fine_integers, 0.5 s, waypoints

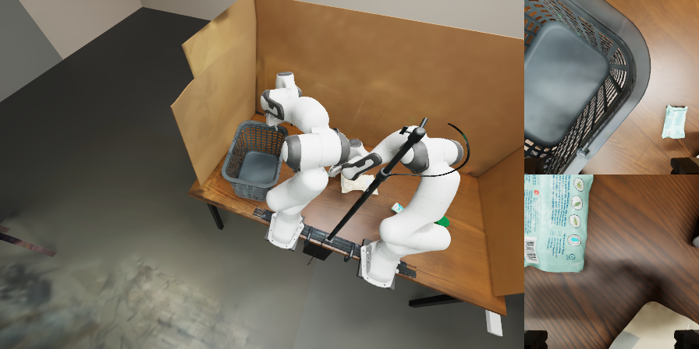R 411 46 82, 3 -1 -100, 77 -63 3, 77. L 370 420 379, -13 -13 -98, 70 -71 0, 77. Camera -515 193 1300, 50 20 -84, 37 -93 0
41067,4636,8239,28172,13363,370,7696,37024,41957,37895,28316,11655,-2644,7669

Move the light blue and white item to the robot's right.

43331,13528,6929,28819,12398,12,7800,37001,41960,37881,28320,11652,-2641,7800
